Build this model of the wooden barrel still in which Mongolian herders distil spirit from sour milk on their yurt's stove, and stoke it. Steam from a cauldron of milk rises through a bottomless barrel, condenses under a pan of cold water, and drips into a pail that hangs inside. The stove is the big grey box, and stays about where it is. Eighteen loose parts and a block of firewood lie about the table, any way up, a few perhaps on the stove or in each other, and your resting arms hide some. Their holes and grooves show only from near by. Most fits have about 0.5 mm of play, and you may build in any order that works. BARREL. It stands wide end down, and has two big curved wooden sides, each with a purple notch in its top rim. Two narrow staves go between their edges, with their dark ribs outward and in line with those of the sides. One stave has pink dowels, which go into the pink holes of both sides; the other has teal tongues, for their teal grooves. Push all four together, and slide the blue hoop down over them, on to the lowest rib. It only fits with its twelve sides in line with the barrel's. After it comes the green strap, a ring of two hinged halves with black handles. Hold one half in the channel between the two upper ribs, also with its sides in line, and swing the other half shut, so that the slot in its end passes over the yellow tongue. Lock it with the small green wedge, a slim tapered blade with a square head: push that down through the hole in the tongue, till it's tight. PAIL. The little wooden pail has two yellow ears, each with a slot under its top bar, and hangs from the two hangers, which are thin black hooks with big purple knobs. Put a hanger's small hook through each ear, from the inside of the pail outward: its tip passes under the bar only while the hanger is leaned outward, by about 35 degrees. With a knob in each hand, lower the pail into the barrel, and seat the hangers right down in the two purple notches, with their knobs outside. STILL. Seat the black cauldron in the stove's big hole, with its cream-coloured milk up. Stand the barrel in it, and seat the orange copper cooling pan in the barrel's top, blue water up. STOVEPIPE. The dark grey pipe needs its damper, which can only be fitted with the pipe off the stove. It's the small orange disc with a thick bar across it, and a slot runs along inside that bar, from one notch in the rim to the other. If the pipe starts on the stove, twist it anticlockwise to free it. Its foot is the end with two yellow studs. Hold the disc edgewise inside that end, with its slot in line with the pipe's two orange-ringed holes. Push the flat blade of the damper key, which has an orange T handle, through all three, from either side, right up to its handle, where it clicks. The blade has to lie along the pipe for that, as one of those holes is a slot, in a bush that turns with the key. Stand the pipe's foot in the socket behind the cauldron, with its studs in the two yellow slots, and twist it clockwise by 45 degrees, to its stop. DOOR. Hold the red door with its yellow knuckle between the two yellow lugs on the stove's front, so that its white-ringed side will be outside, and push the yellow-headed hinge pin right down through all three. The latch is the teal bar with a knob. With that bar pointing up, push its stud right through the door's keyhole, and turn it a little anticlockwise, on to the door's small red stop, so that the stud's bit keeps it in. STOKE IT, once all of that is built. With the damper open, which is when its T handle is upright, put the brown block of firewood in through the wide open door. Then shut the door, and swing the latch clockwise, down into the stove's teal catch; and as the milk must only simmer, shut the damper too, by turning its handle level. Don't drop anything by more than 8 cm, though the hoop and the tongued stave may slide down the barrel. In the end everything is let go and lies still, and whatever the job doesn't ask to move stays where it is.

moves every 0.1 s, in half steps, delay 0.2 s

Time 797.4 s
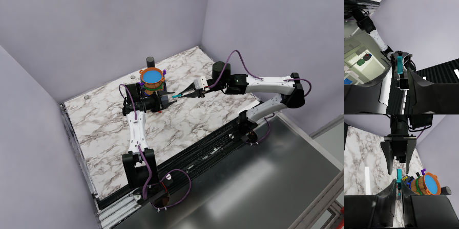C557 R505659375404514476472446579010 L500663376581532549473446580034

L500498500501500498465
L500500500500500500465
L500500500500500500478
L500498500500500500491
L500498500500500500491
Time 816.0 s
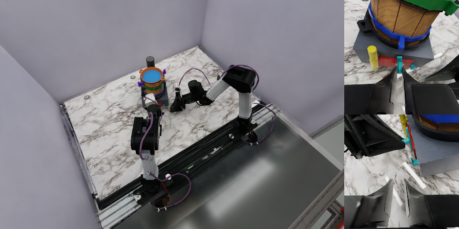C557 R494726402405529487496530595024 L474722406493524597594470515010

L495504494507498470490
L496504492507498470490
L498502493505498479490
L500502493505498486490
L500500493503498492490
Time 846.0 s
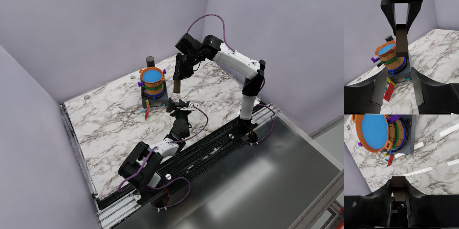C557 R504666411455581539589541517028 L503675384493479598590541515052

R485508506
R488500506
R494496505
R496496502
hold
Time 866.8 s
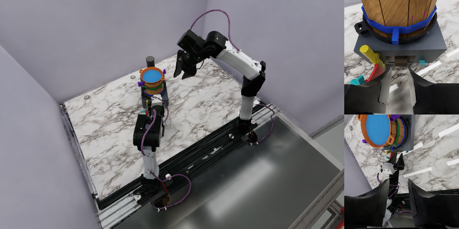C557 R506659407456580541590541516043 L472726406486526595599501515035

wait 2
L500504500503502500472
L503504500507502500472
L503506500509502502481
L503510502510502503500
L503516502509500502500
L504520501509500504500
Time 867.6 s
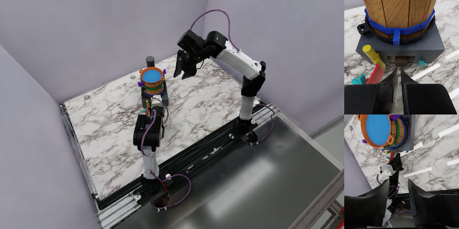C557 R506659407456580541590541516043 L472725406486523596599500515005

L500516510506500502500
L496510519
L493508527
L492504534
L493502540
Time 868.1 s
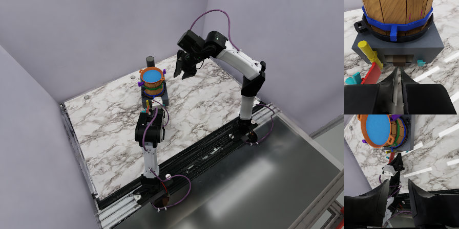C557 R506659407456580541590541516043 L473727406486518597599499514005

L491506538
L491510533
L489516529
L489518529495500504500
L489520529495500504500
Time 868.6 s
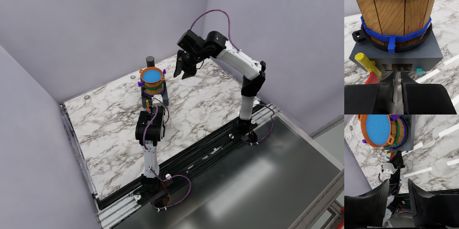C557 R506659407456580541590541516043 L473725411486515598599499514005

L489520524495500504500
L490520517492500504500
L489516514495502504500
L489516514495502504500
L490514513495502504500
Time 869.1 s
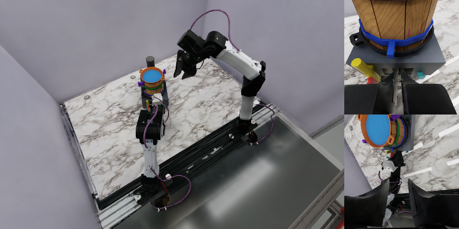C557 R506659407456580541590541516043 L473726413486515598599499515005

L492514514495502504500
L494512511
L497508508
L499502504
hold
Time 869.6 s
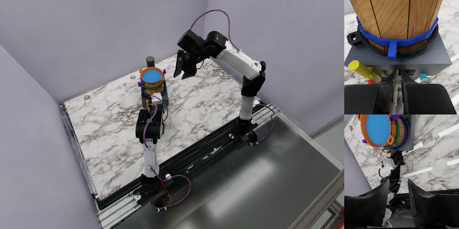C557 R506659407456580541590541516043 L472728414486517597599500514005

hold
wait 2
L506498472
L511498441
L511498438
L502468427502498491500
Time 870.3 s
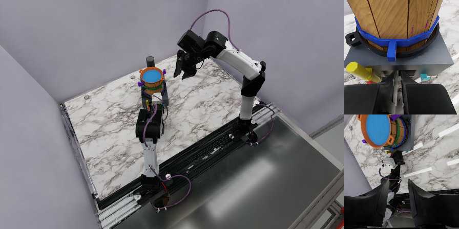C557 R506659407456580541590541516043 L472728414486518597599501514005

L495438429503500482500
L479398427504498468500
L466380432502500457500
L453406435495500446495
L458448429486502442495
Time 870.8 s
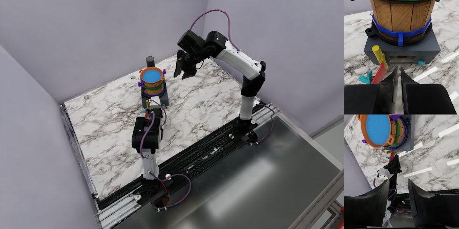C557 R506659407456580541590541516043 L471722403487518598599497513005

L471510429476508438500
L480540430473510435500
L483570435477510433500
L486588435482510434500
L504580448487510448500
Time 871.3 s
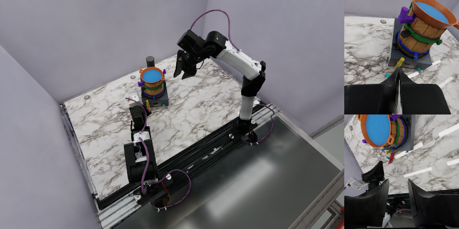C557 R506659407456580541590541516043 L456702394489517598593467517000

L507586458493508450500
L504576468500508453500
L500566473504506458500
L504550498504502468500
L520524530508504479500
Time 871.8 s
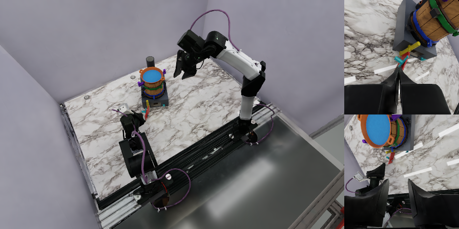C557 R506659407456580541590541516043 L451717386496528596579442520000

L539504531510504487500
L551492523509504492500
L553478509511502496500
L550480500510498497500
L550486497505494496500
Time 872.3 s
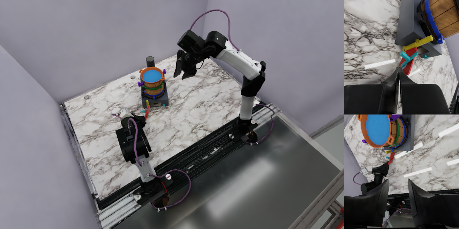C557 R506659407456580541590541516043 L455725389502529596573434519000

L552490494504494495500
L548488499502494497500
L546488499502492497500
L542492504502492497500
L542494507502492497500
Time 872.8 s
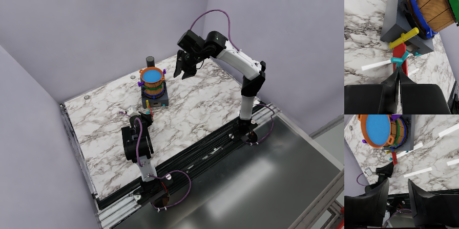C557 R506659407456580541590541516043 L465724391504527596573433516000

L536494515502492497500
L533494522504490495500
L529494531504490495500
L527494537504492495500
L522494541504492495500
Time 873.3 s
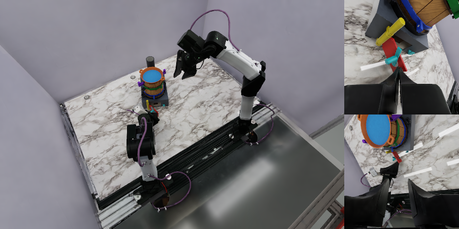C557 R506659407456580541590541516043 L473723394504527596573434516000

L521496543502492497500
L518502543501492496500
L515504544500494497500
L511508543498494496500
L509510542498494496500
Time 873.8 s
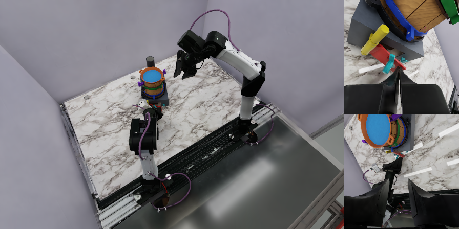C557 R506659407456580541590541516043 L478723403503525597573433515000

L508510516496494495500
L509510492495496496500
L507506468495496496500
L506504455495496496500
L505502456495496496500
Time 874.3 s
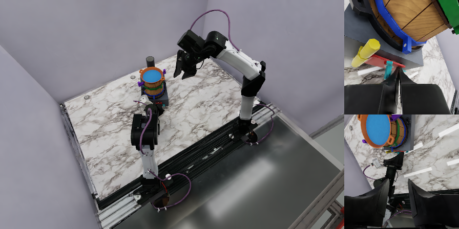C557 R506659407456580541590541516043 L479723409502524597573433515000

L507490458
L505486464
L505492459
L505494459
L506494462
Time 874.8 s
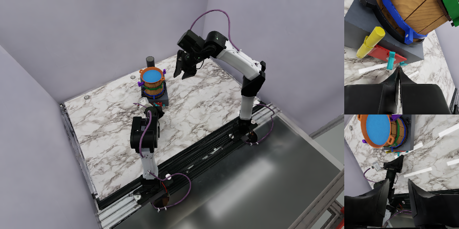C557 R506659407456580541590541516043 L479723404501526597573434517000

L505494464
L505494464
L505496466
L505498474
L504498478
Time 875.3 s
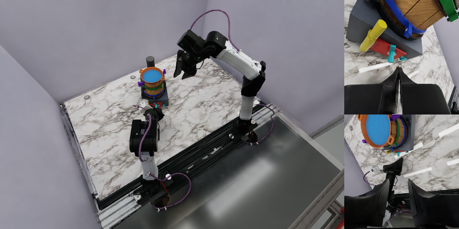C557 R506659407456580541590541516043 L479722400501526597573434517000

L504500481
L504500481
L504500481
L504498485
L503496492
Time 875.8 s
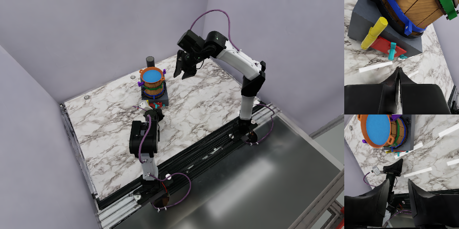C557 R506659407456580541590541516043 L479722399501526596573433517000

hold
hold
L500504497
hold
hold
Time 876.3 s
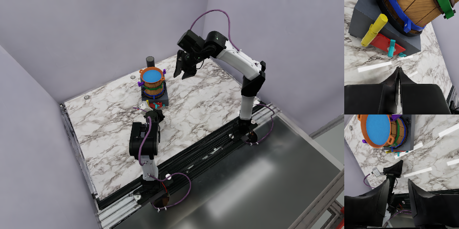C557 R506659407456580541590541516043 L479721397500526597572432518000

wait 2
L488500496506504509537
L480498490510506520537
L474498488514508525530
L478496493512508524500
L481494498513508522500
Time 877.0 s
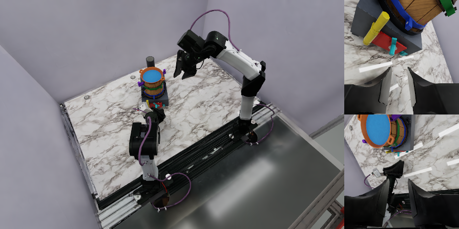C557 R506659407456580541590541516043 L479722396500525597573434517035

L484498498511510523500
L484504495509510524500
L480506493509510524500
L483506492509510524500
L486506495507508520500
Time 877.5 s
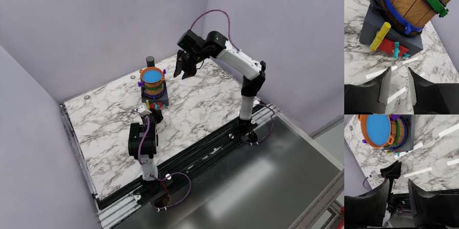C557 R506659407456580541590541516043 L475720395500519598581442511036

L491504498506506515500
L496502502504506511500
L497506500501504508500
L497508500500504507500
L496510499501504506500
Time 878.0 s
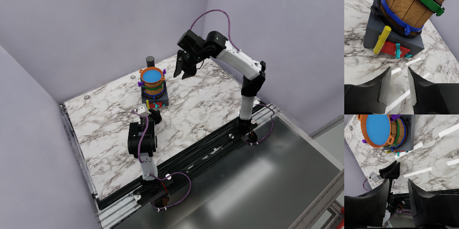C557 R506659407456580541590541516043 L473720394501515599585447507036

L497510500
L498508499
hold
L502496501
hold
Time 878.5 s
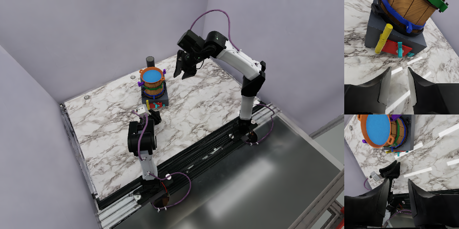C557 R506659407456580541590541516043 L473722394503515599586450505036

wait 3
L500500507
L500502513
L501502516
L501500523
L500494530
L501490533
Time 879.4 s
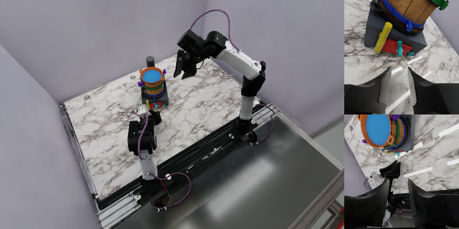C557 R506659407456580541590541516043 L473723394503516599586450505036

L501492526
L501494518
L501494516
L499494514
L499494514
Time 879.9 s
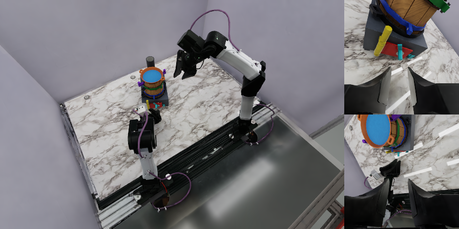C557 R506659407456580541590541516043 L473722396503515599586450505036

L499494514
L500496513
L501502506
L502506501
L501506498
hold
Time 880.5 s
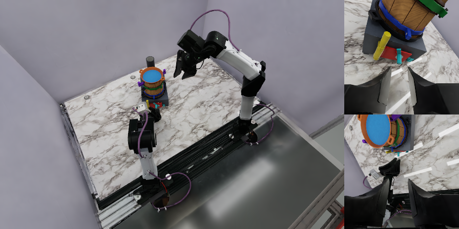C557 R506659407456580541590541516043 L472721398503514599586450504036

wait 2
L501498506
L502500511
L501500516
L501502518
L500502517
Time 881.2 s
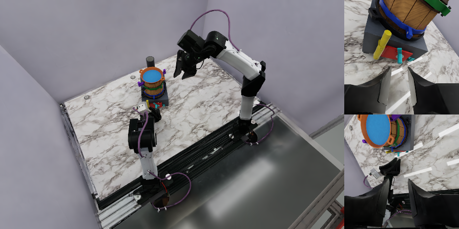C557 R506659407456580541590541516043 L473722399503515599586450505036

L500502517
L500500517
L501500518
L501500518
L501502518
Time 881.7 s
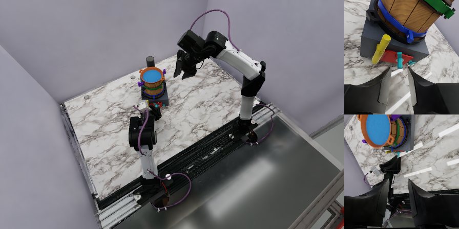C557 R506659407456580541590541516043 L473722402503514599587450505036

L499502512
L500502507
hold
hold
hold
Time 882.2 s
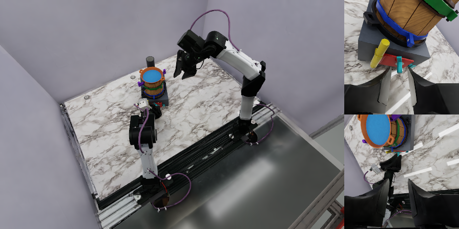C557 R506659407456580541590541516043 L473723404503515599587450505036

L499498502501500498464
L499498502501500498464
L499498502501500498477
L500498500500500500491
L500498500500500500491
L500498500500500500491
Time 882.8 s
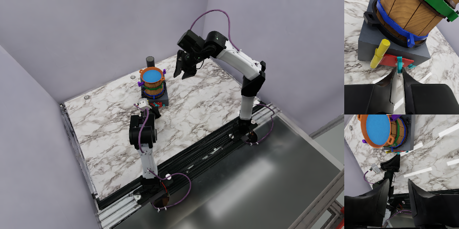C557 R506659407456580541590541516043 L473723405503515599586450505010

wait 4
L500498503494500498491
L501498506487500498491
L500498507480500497491
L501500506475500497491
L502500504481500498509
L502500501488500499500
L502502501494500498500
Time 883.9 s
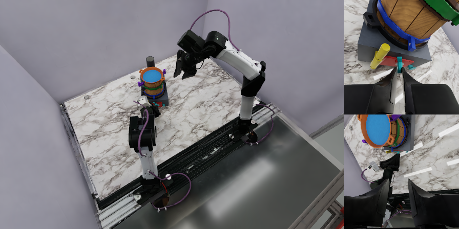C557 R506659407456580541590541516043 L472722406502522597586449509010

hold
hold
hold
L506498502495500514500
L509496502494500528500
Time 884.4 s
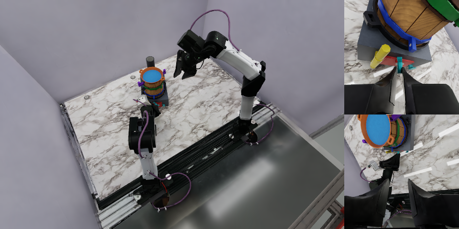C557 R506659407456580541590541516043 L472723406502525597585449511011

L513494502494500538500
L515494504494502545500
L515496504495502546500
L515496504494502548500
L518498503494504548500
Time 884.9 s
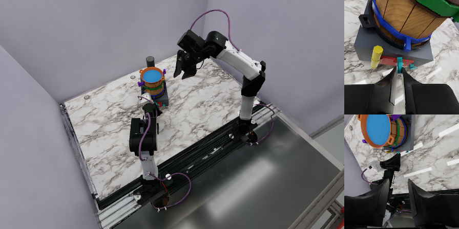C557 R506659407456580541590541516043 L473722406497529596591462515011

L518500503494504548500
L519502504494504545500
L519502504494504545500
L520504503494506545500
L522508504494506545500
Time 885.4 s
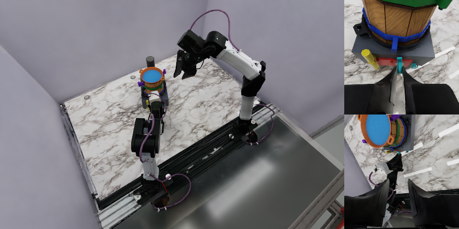C557 R506659407456580541590541516043 L475722406487531594598488517011

L522510504494506545500
L522512504493506542500
L522514504493506542500
L522518504493506542500
L522520504492506544500
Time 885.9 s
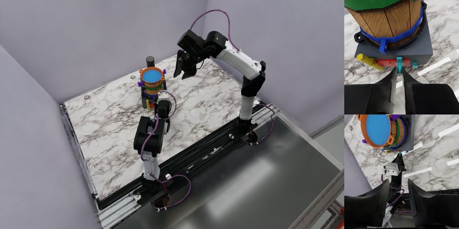C557 R506659407456580541590541516043 L477722407479531593597515517011

L522520504492508544500
L520522503491508543500
L520524503492508541500
L518526503492508541500
L518530503492508541500
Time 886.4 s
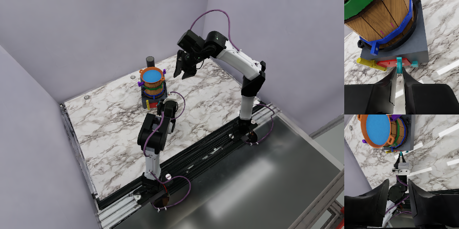C557 R506659407456580541590541516043 L479722407470528591590541517011

L516532502491508543500
L513534502489508542500
L512530501490508530500
L510528503491508518500
L509528502494508508500
